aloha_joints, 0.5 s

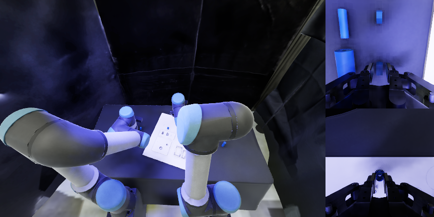R joints -174 -70 120 -153 -96 25, 538 -83 59, 24 -8 -97, -33 -95 0, 14. L joints -203 -86 140 -145 -90 -4, 386 233 33, 0 0 -100, -33 -95 0, 24. Camera -120 5 932, 65 3 -76, 2 -100 -2
[-3.547, -1.495, 2.443, -2.523, -1.569, -0.070, 0.29, -3.035, -1.222, 2.087, -2.669, -1.677, 0.429, 0.17]

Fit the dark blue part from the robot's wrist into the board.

[-3.547, -1.495, 2.443, -2.523, -1.569, -0.070, 0.29, -3.073, -1.197, 1.969, -2.422, -1.603, 0.402, 0.00]
